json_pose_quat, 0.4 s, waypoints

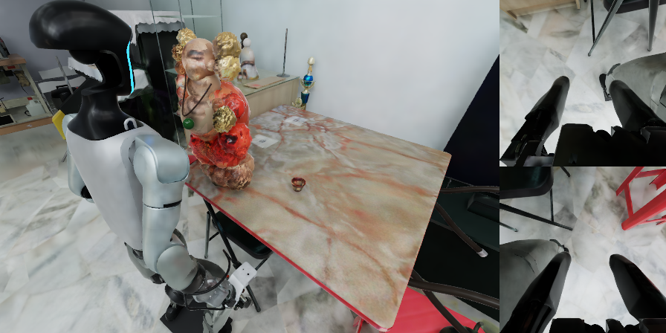R 70 -263 136, 50 -11 -86, -20 -98 1, 51. L 120 248 122, 51 -1 -86, -24 -96 -14, 50. Camera -192 -468 854, 67 46 -58, 57 -82 0
{"right": {"position": [0.070, -0.263, 0.136], "rotation": [0.031, 0.960, -0.096, 0.262], "gripper": 0.051}, "left": {"position": [0.120, 0.248, 0.122], "rotation": [0.034, -0.955, 0.137, -0.261], "gripper": 0.050}}

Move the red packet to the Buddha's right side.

{"right": {"position": [0.058, -0.318, 0.255], "rotation": [0.015, 0.923, -0.040, 0.382], "gripper": 0.050}, "left": {"position": [0.096, 0.253, 0.189], "rotation": [0.061, -0.860, 0.368, -0.347]}}
